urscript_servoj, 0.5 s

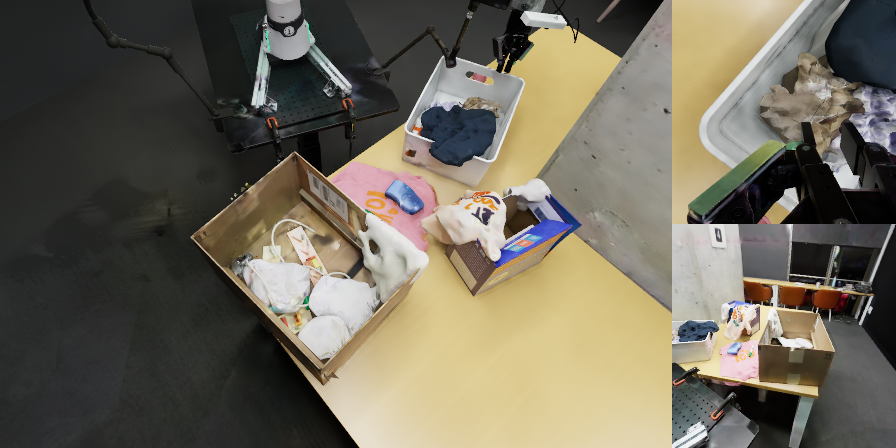R joints -85 -61 135 -72 11 116 -119, 387 626 232, 38 -26 -89, -6 -97 25, 27. Camera 1275 -174 1221, -44 12 -89, 27 96 0
servoj([-1.4782, -1.0610, 2.3593, -1.2547, 0.1983, 2.0278, -2.0696])
rq_move(177)

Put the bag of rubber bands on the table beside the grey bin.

servoj([-1.5322, -1.1535, 2.3992, -1.2926, 0.2229, 2.1704, -2.0803])
rq_move(179)
